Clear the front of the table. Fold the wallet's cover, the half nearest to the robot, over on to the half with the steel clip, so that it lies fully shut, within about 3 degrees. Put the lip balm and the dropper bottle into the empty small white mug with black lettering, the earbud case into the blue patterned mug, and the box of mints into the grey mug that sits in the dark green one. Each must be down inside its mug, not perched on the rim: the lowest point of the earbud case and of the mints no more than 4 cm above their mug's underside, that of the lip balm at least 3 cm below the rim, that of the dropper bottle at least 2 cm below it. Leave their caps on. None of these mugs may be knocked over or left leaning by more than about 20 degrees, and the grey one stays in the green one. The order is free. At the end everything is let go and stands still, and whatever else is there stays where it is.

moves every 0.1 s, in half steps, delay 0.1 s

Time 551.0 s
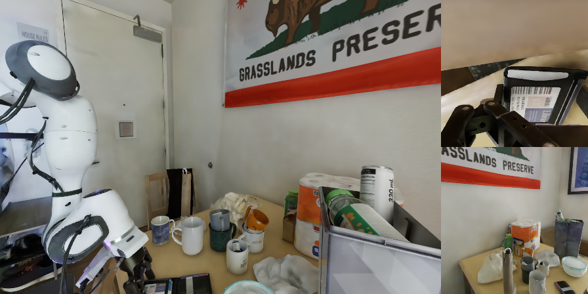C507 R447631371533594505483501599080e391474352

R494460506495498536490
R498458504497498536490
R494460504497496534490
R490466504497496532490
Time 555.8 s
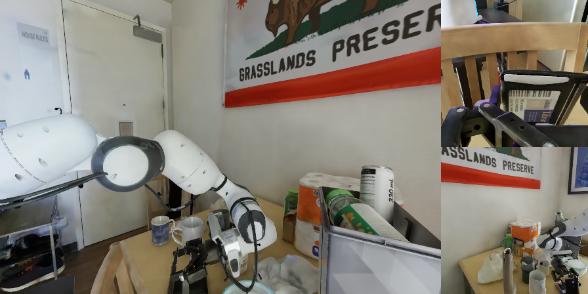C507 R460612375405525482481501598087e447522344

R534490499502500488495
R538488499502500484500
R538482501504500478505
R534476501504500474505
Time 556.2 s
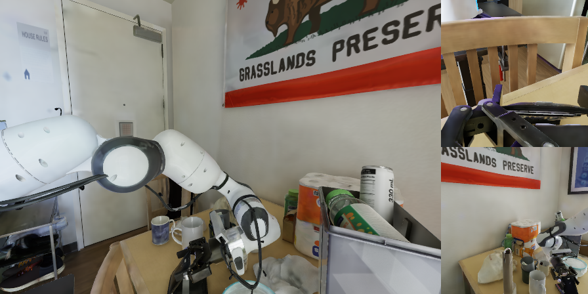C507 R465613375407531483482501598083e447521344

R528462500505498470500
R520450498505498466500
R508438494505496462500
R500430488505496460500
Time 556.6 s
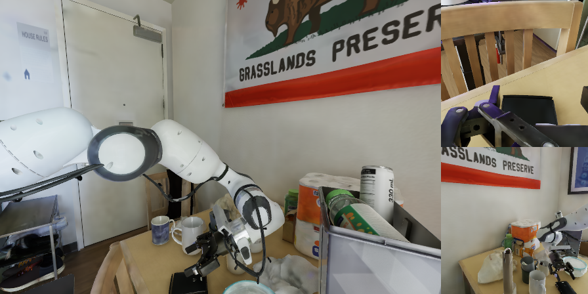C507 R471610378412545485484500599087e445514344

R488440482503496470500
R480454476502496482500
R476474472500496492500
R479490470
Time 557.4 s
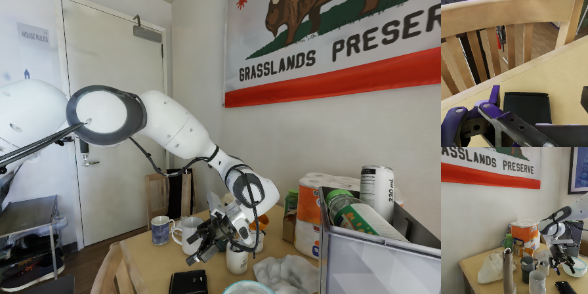C507 R472603377419557485482501598087e439500343

R484494490
R488500494
R494504496
R500506500
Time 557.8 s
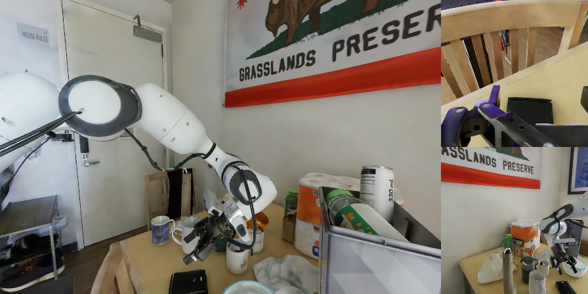C507 R470601376420557484481501598087e437497342

R502506502
R504504502
R506504504
R504502504
R504502504
R506502502
R506502502
R506502502
R506502502
R506502502
R504502502
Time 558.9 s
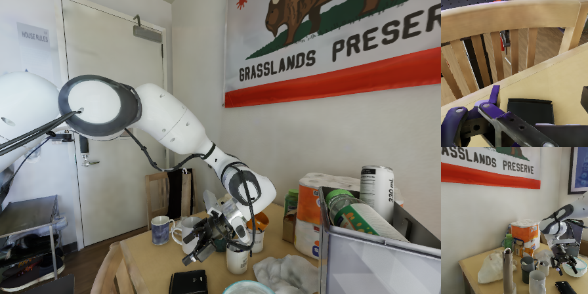C507 R470602376419557484481501598087e437497342

hold
hold
hold
hold
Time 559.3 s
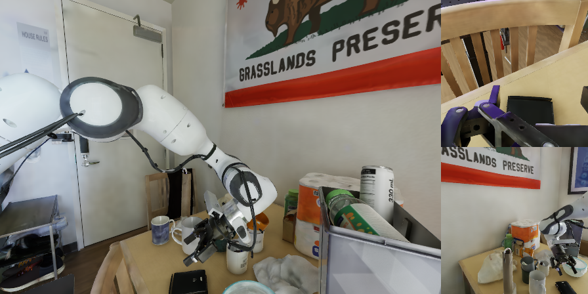C507 R470603376420557484481501598087e437496342

R498496500
R498496498
R480470484502502486500
R464444471505502468500
R447418457509502454500
R427394447511502444500
R411384438513502440500
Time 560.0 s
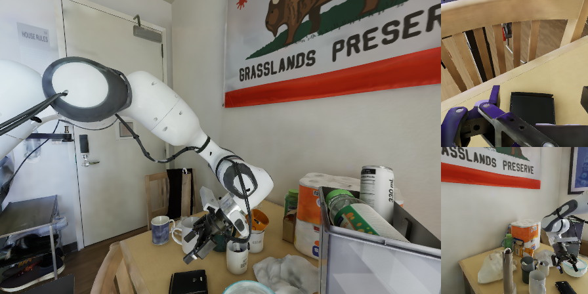C507 R470596374429569485481501598087e428484337

R399388432513504438500
R393396430515504440500
R393406428517504440500
R411438444515504458500
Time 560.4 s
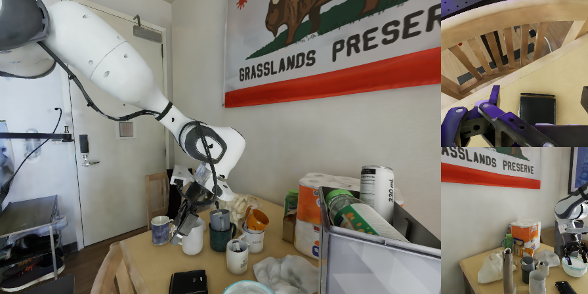C507 R462579367453587488481503598087e406464321

R431468459512504474500
R452496475508502486500
R470514485504502492500
R480518492
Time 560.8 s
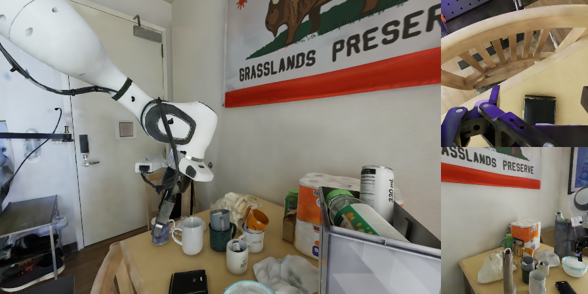C507 R456573363461592493482500598087e393457308

R484516496
R486508496
R490500496
R496494496
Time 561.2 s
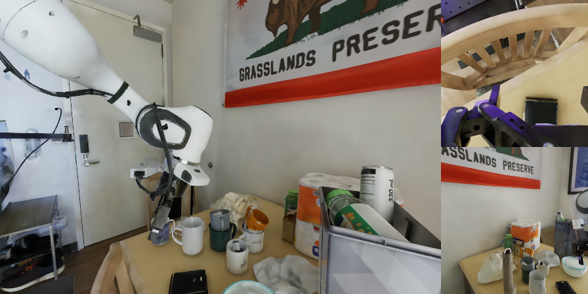C507 R454576362463592493482501598087e392457307

R498492498
R500494498
hold
hold
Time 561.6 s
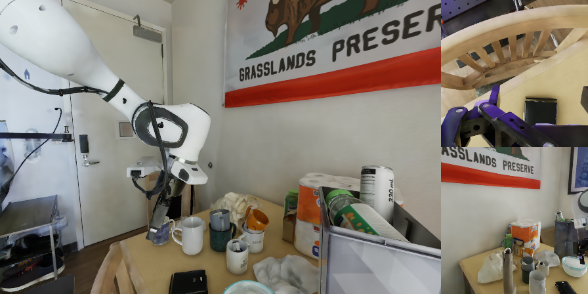C507 R453575362463593494483500599087e391456305

R502504502
R502504502
R502504502
R502504500
R502504500
R502504500
R502504500
R502502502
R504502502
R504500502
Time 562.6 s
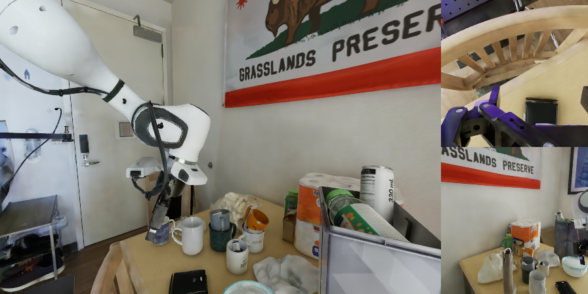C507 R453576362463593494483500599087e391456306

R504498502
R504498502
R504498502
R504498502
R504498502
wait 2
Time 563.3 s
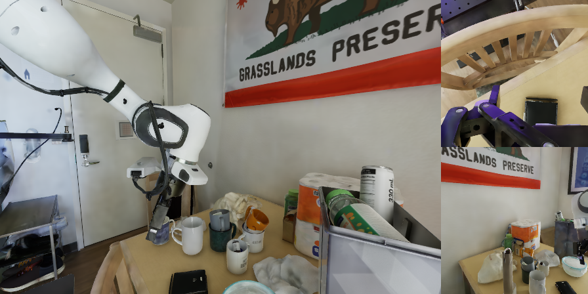C507 R454575362463593494483500599087e391456306

hold
hold
hold
hold
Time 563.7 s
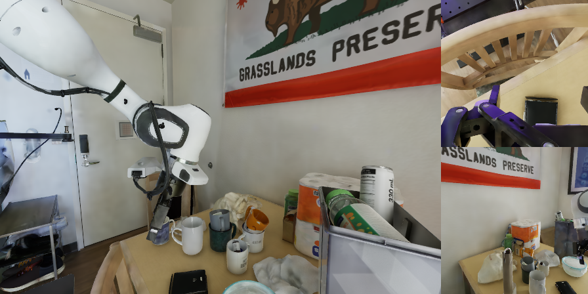C507 R454576362463593494483500599087e391456306

hold
hold
hold
hold
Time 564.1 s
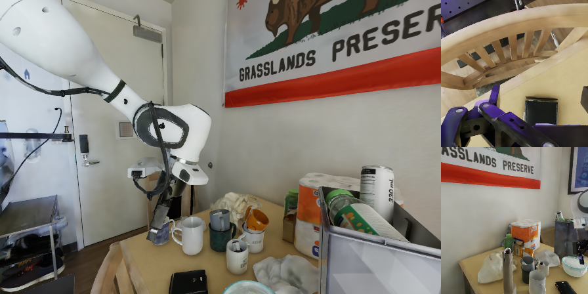C507 R454576362463593494483500599087e391456306

done
